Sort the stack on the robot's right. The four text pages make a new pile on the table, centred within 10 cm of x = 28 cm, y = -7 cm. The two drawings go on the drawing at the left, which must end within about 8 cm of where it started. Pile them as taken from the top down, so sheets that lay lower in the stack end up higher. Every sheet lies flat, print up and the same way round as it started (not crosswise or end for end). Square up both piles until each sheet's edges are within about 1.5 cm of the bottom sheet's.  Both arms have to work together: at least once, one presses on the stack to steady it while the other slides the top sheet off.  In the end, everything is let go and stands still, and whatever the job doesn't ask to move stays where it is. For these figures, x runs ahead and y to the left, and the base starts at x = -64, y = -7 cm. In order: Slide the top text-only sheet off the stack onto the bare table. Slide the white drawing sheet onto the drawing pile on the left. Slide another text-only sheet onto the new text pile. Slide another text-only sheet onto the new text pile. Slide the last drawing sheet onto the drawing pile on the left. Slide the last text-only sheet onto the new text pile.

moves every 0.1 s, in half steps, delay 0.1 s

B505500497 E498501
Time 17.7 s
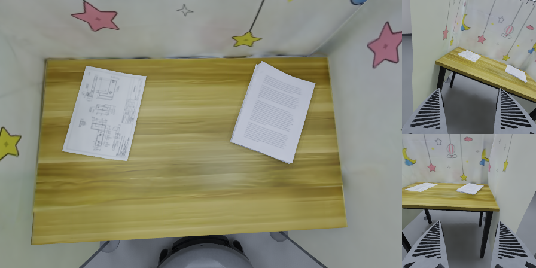C581 R582619113492538592600499509119e576574000 L452618101492537592593469521119e483574000 E500527

B510500498
B515500499
B519501499
B521501499
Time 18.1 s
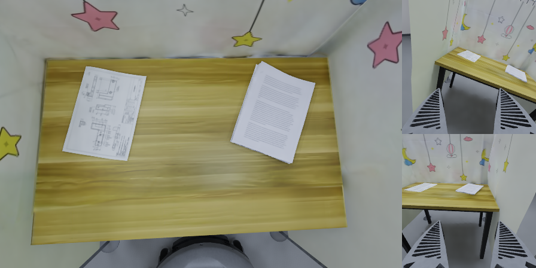C581 R582619116492538592600499509119e575574000 L452618104492537592593469521119e482574000 E500527

B521501498
B521501498
B521501498
B521501498
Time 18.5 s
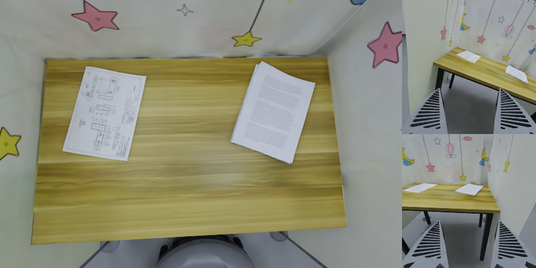C581 R582619120493538592600499508119e575574000 L451618109492537592593469520119e482574000 E500527

B521501499
B522501499
B522501499
B522502499
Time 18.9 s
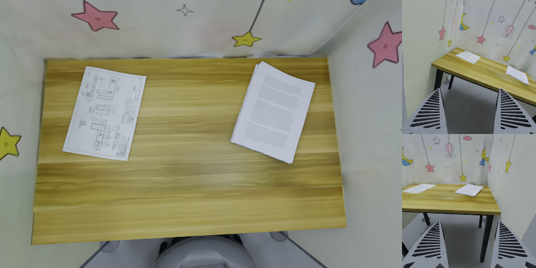C581 R581619126493538592600499508119e574574000 L451618114492537592593469520119e481574000 E500527

B522502498
B521502498
B521502498
B521502499
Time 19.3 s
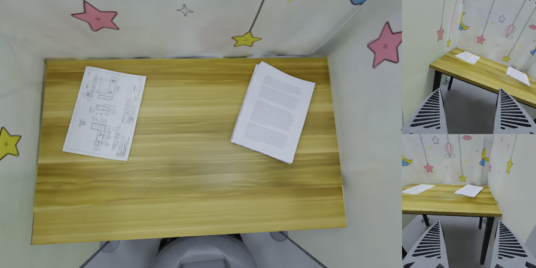C581 R581619130493538592600499508119e573574000 L451618119492537592593469520119e480574000 E500527

B521502499
B521502499
B521502499
B521502498
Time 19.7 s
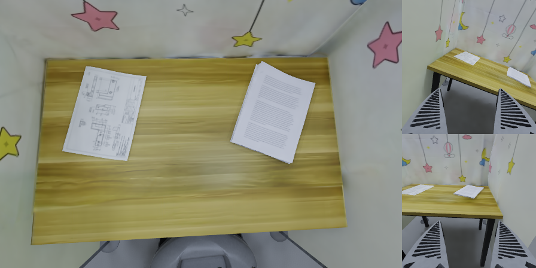C581 R581619135493538592600499508119e573574000 L450618124493537592593469520119e480574000 E500527

B522502498
B522502499
B522503499
B522503499
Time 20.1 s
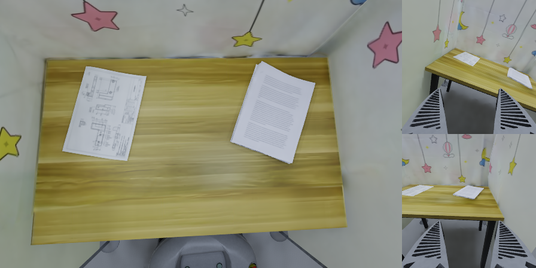C581 R580619139494538592600499507119e572574000 L450618129493537593593469520119e479574000 E500527

B521503499
B521503498
B521503498
B521503498
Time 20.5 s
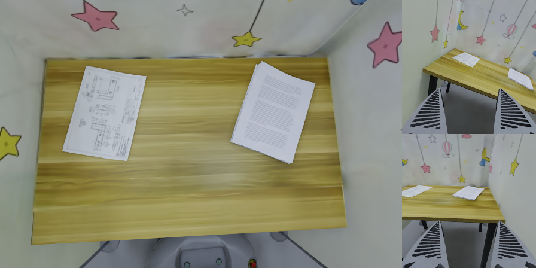C581 R580619144494538592600499507119e571574000 L450618134493537593593469519119e478574000 E500527

B521503499
B521503499
B521503499
B521503498
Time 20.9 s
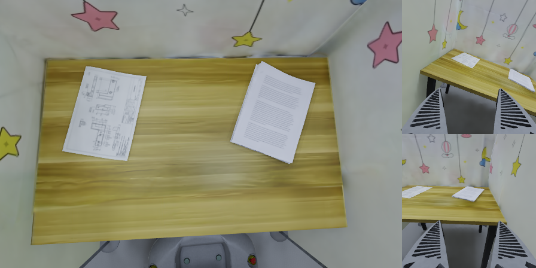C581 R580619149494538592600499507119e571574000 L449618140493537593593469519119e477574000 E500527

B522503498
B522503499
B522503499
B522503499
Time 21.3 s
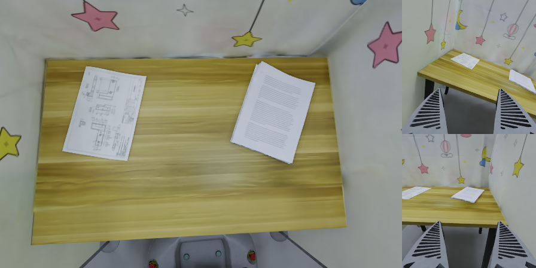C581 R579619154494538592600499507119e570574000 L449618145494537593593469519119e477574000 E500527

B521503498
B521503498
B521503498
B521503499
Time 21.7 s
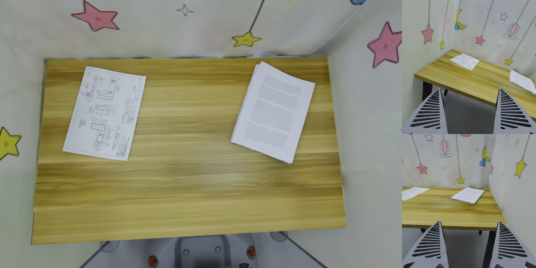C581 R579619158494538593600499506119e569574000 L449618149494537593593469519119e476574000 E500527

B521503499
B521503499
B521503499
B521503499
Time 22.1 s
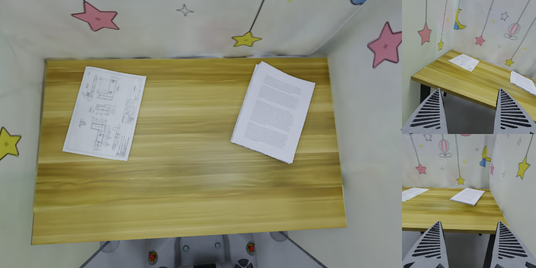C581 R579619164495538593600499506119e568574001 L448618155494537593593469519119e475574000 E500527

B522503498
B522503498
B522503498
B522503499
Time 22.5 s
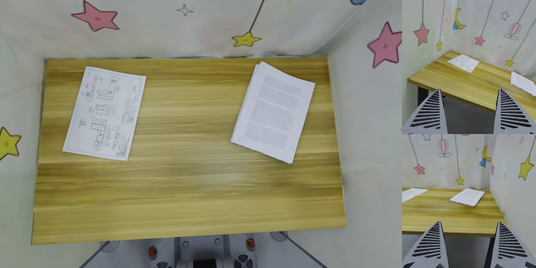C581 R578619169495538593600499506119e568574006 L448618160494537593593469518119e474574000 E500527

B521503499
B521503499
B521503498
B521503498
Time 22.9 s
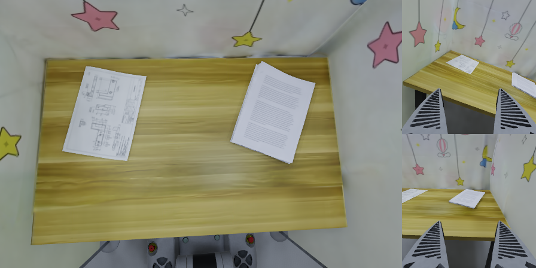C581 R578619173495538593600499506119e567574010 L448618165494537593593469518119e474574003 E500527

B521503499
B521503499
B521503499
B521503498
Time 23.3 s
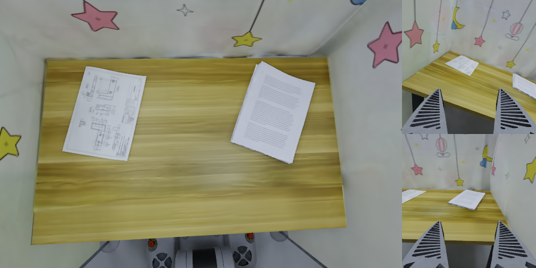C581 R578619178495538593600499506119e566574015 L447618170495537593593469518119e473574008 E500527

B521503498
B522503498
B522503499
B522503499
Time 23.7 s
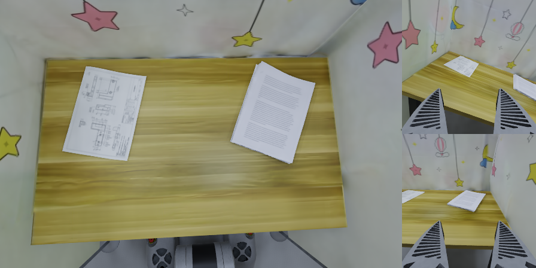C581 R577619182496538593600499505119e566574019 L447618175495537593593469518119e472574013 E500527

B521503499
B521503498
B521503498
B521503498
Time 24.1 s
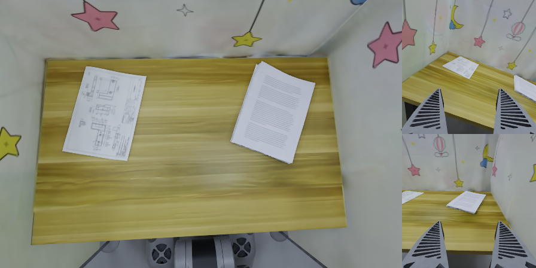C581 R577619187496538593600499505119e565574024 L447618180495537593593469517119e472574018 E500527

B521503499
B521503499
B521503499
B522503499
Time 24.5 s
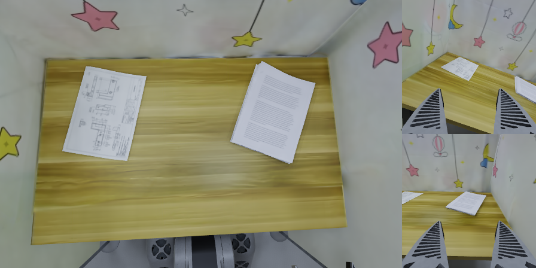C581 R577619192496538593600499505119e564574029 L446618185495537593593469517119e471574023 E500527

B522503498
B522503498
B521503498
B521503499
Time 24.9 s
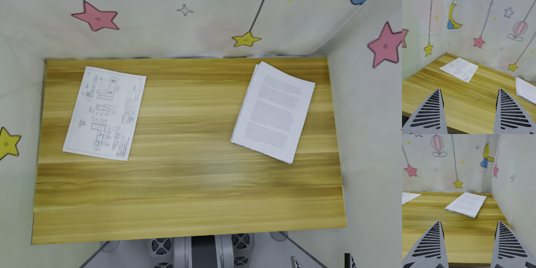C581 R576619197496538593600499505119e563574034 L446618191496537593594469517119e470574028 E500527

B521502499
B521502499
B521502498
B522502499
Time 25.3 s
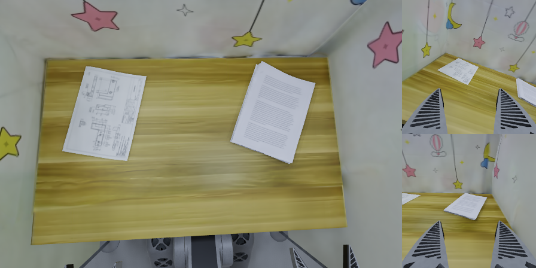C581 R576619202496538593600499504119e563574039 L445618196496537593594469517119e469574033 E500527

B522502499
B522502498
B521502498
B516502499
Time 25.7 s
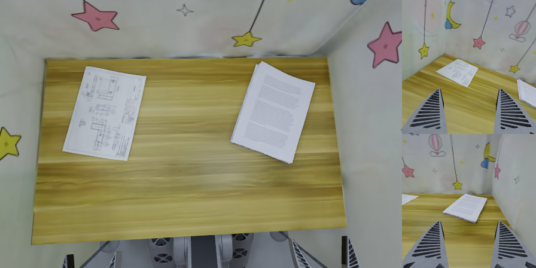C581 R576619207497538593600499504119e562574044 L445618201496537593594469517119e469574038 E500527

B511502499
B507501500
hold
hold
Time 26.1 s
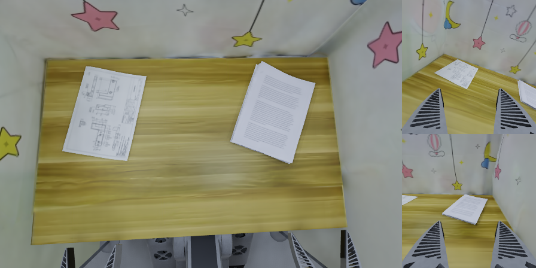C581 R576619209497538593600499504119e562574046 L445618203496537593594469517119e468574040 E500527

hold
hold
hold
R493506528498502500460
R483514557498504500460
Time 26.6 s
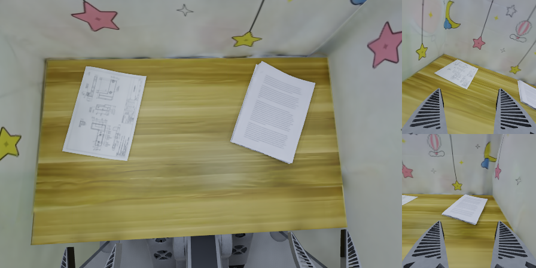C581 R575620210497539592600499503100e562580050 L445618203496537593594469517119e468574040 E500527

R474514593498508502460
R471518613496510502460
R470514625496510500464
R470512627498510500488
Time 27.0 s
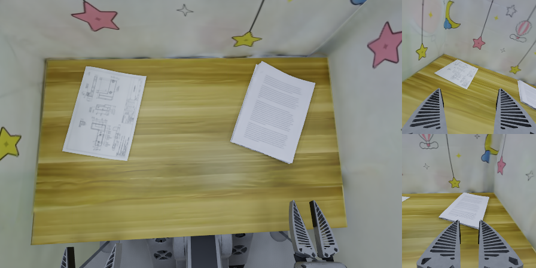C581 R569625229503543590600500497029e559599070 L445618203496537593594469517119e468574040 E500527

R468512629498510502500
R468516627498510502500
R466516625496510502500
R464516624496510502500
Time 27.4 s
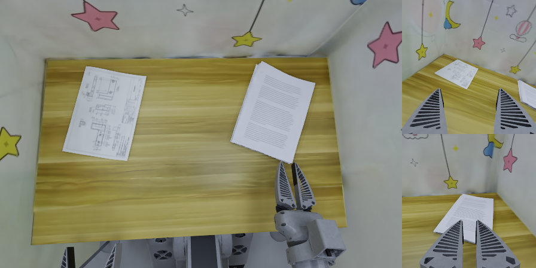C581 R564631253509546588599500490029e551611099 L445618203496537593594469517119e468574041 E500527

R464514624496508502500
R462516624496508502500e466492627
R466516623496510502500
R468514625498510502500
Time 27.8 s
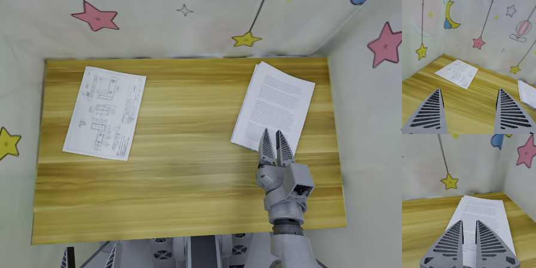C581 R556637280515551585598500483029e542609127 L445618203496537593594469517119e468574041 E500527

R464510624498510504500
R464510622496510502500e484456619
R469506603498508502500e501464600
R486506583500506500500
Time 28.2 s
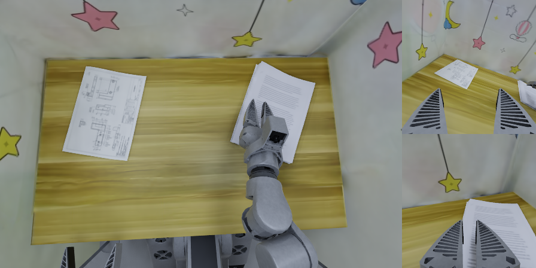C581 R550641299519554582597500477029e538603145 L445618203496537593594469517119e468574041 E500527

R495522560
R494536544502504500500
R499542528e527500525
R503540520e533506520
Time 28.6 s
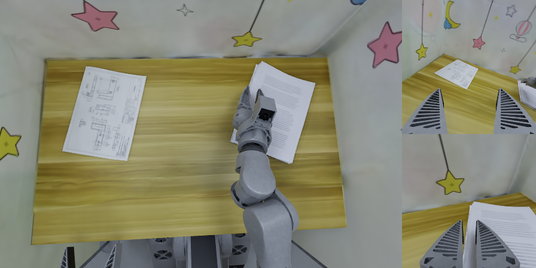C581 R548649308520554582597501475029e539599154 L445618203496537593594469517119e468574041 E500527

R518522511
R508504504
R498496502
hold
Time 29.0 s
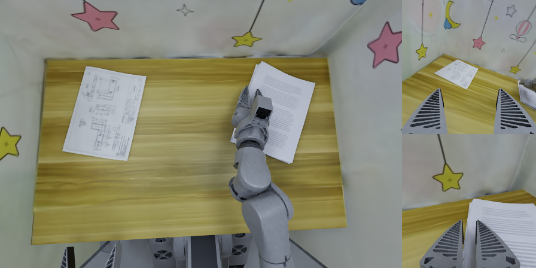C581 R550651309521553582597500475029e542600156 L445618203496537593594469517119e468574041 E500527

hold
hold
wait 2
R500508498
R500516496
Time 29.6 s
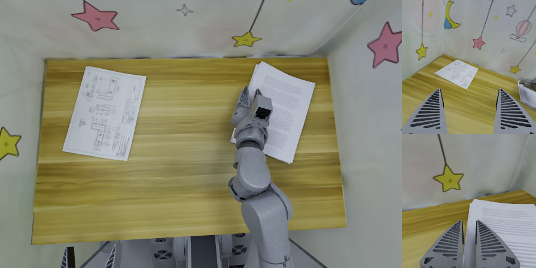C581 R550651309522553582597500474029e543600156 L445618203496537593594469517119e468574041 E500527

R500520496
R500520496e520510499
R498512496e520508501
R512504499
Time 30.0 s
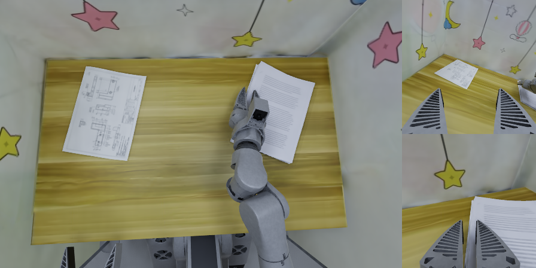C581 R550655308521553582597500475029e544601156 L445618203496537593594469517119e468574041 E500527

R504500500
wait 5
R500502500
R500506500
R500506500
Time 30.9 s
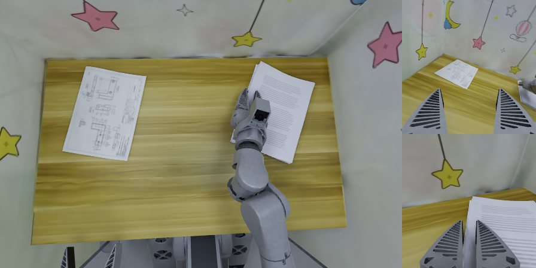C581 R550655309522553582597500474029e545602156 L445618203496537593594469517119e468574041 E500527

hold
hold
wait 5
R496494498498498500500
R494488498498496500500
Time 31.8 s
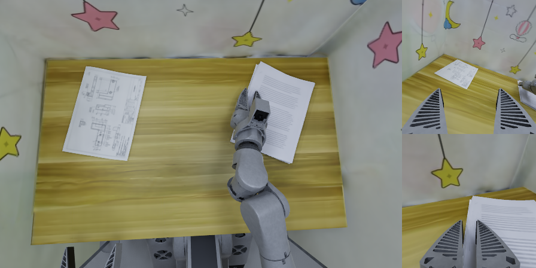C581 R550655308521553582597500475029e545602156 L445618203496537593594469517119e468574041 E500527

R496490498
hold
hold
hold
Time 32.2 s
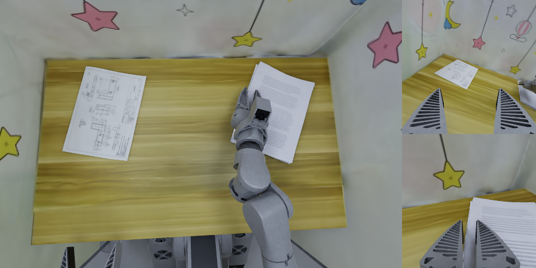C581 R549653309520553582597500476029e545602156 L445618203496537593594469517119e468574041 E500527

hold
hold
hold
hold
hold
hold
R500502500
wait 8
R500498502502502500471
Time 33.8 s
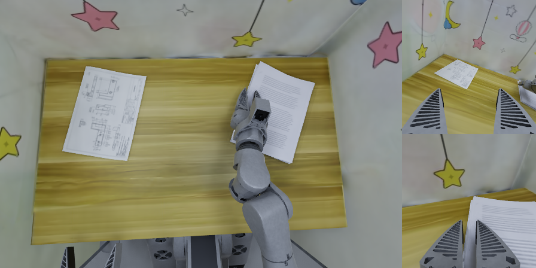C581 R549654308520554582597500476029e545602156 L445618203496537593594469517119e468574041 E500527

R500498502502502500471
R500498500500500500489
R502498500500500500494
R502500500500500500494
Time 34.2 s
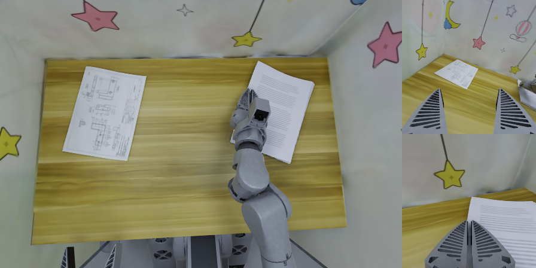C581 R549654309520553582597501476007e545602156 L445618203496537593594469517119e468574041 E500527

R502502500500500500494
R500482500
R500460500
R484462495500498500494
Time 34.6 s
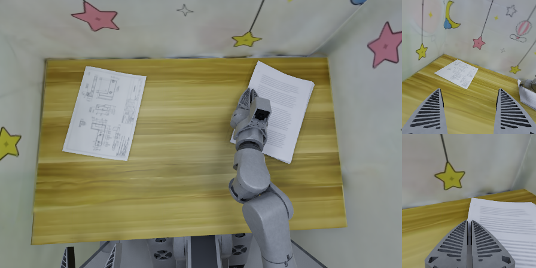C581 R549649308520553582597500476007e545602155 L445618203496537593594469517119e468574041 E500527

R470474491500496502494
R443488483500492502494
R423500474500488500494e503510484
R425504474498488500494e507512484
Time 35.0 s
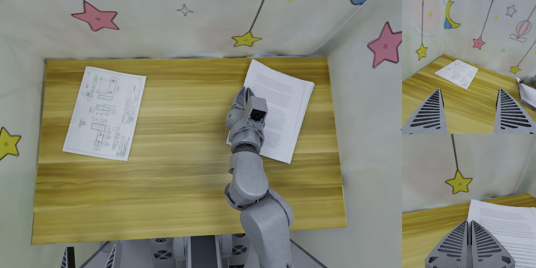C581 R537647305515553583598501482007e544602154 L445618203496537593594469517119e468574041 E500527

R451502482500492498494
R472500491
R490502496
hold
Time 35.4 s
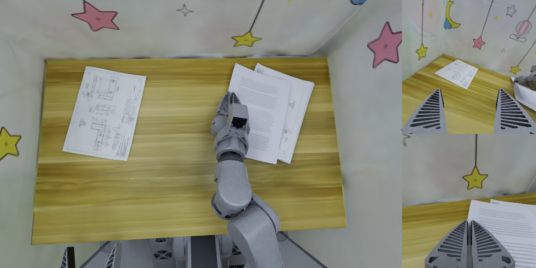C581 R531647303512553584599500486007e544603152 L445618203496537593594469517119e468574041 E500527

hold
R472498491500496500494
R443498483500490500494
R419500476500486502494
R409504470498484500494
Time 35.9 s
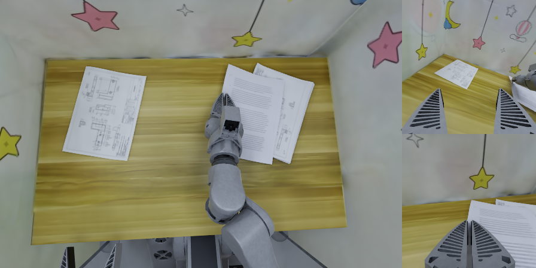C581 R519647300506553585600500492007e542603150 L445618203496537593594469517119e468574041 E500527

R403504467498484500494
R403502469500484500494e498502492
R403504469500482500494e500502496
R415500476500484500494
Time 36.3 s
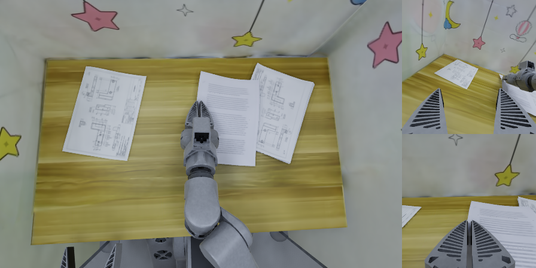C581 R499648293496554584600500504007e540603147 L445618203496537593594469517119e468574041 E500527

R409498476500484502494
R403496475500484502494
R415500478500488500494
R427502483500490500494
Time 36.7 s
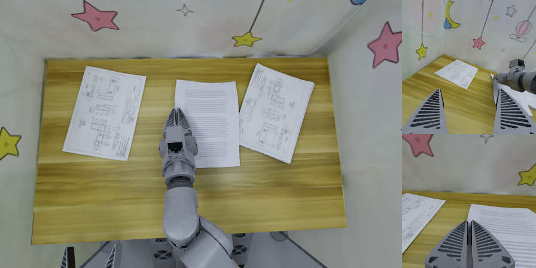C581 R483648288489554583599500513007e538603147 L445618203496537593594469517119e468574041 E500527

R443514487500492500494e500496510
R454524490e503498512
R476528499
R478526499
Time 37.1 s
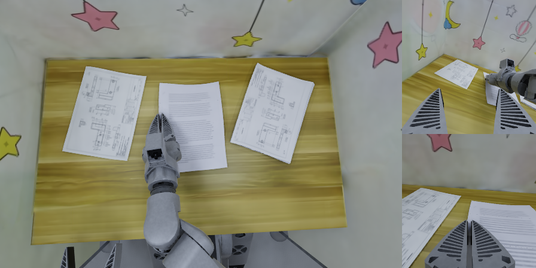C581 R473654285486554583599500516007e536601147 L445618203496537593594469517119e468574041 E500527

R486512499
R494500502
R496496504
R496496504
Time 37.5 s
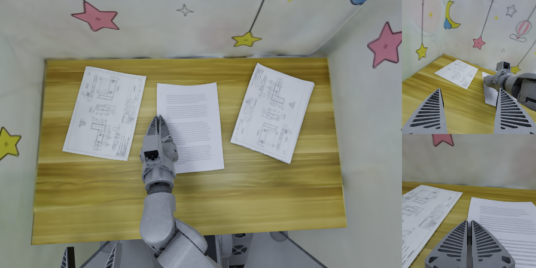C581 R472655285486554583599500516007e535601148 L445618203496537593594469517119e468574041 E500527

R498496502
R498496502
R498496502
hold
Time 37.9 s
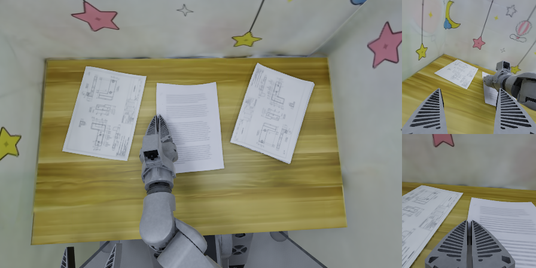C581 R472655285486554583599500516007e535600148 L445618203496537593594469517119e468574041 E500527

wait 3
R500500500502500500522
R500500500500500500522
R502502500500500500518
R502504498
R502504498
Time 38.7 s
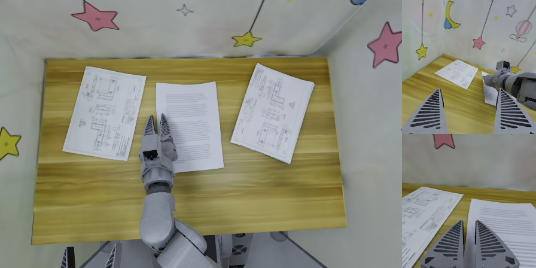C581 R472654285486553583599500517027e535601148 L445618203496537593594469517119e468574041 E500527

hold
hold
R502480500
R502460500
R520466505500504500500
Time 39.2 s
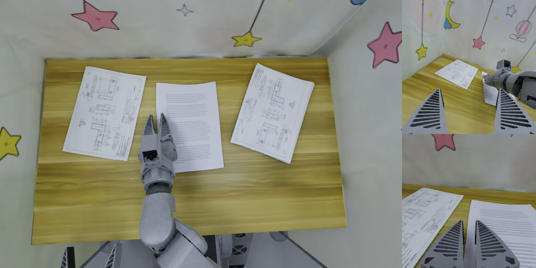C581 R472650286485553584599500517027e536601148 L445618203496537593594469517119e468574041 E500527

R536482508498506500500
R567496515498510500500
R591502520500514500500e532516503
R613506525500518498500
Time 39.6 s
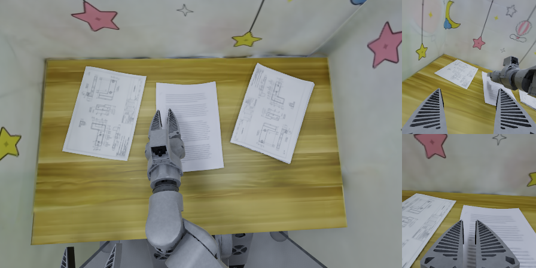C581 R486648289492553584600501509027e539603148 L445618203496537593594469517119e468574041 E500527

R627504530500520498500
R629504530498520500500
R627504528498520500500
R627504528500520498500
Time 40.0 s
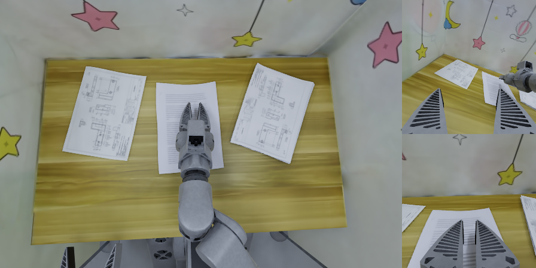C581 R511648296504553585600501495027e545605150 L445618203496537593594469517119e468574041 E500527

R627504528500520498500
R627504528500520498500e508500508
R627500530500520500500e503496512
R597504521498516502500
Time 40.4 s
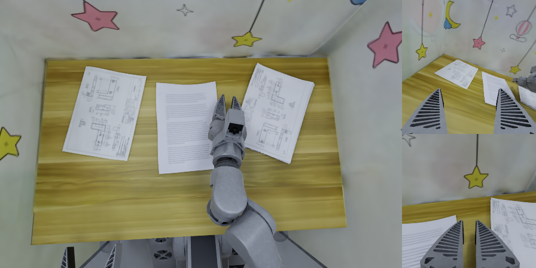C581 R537648302516553583598501480027e549605152 L445618203496537593594469517119e468574041 E500527

R583502520498514500500
R557512515500508498500
R538520510500506498500
R518526507
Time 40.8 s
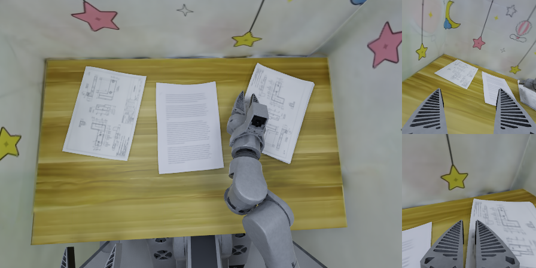C581 R547652304521554582597500475027e550605153 L445618203496537593594469517119e468574041 E500527

R508528504
R504514504
hold
hold
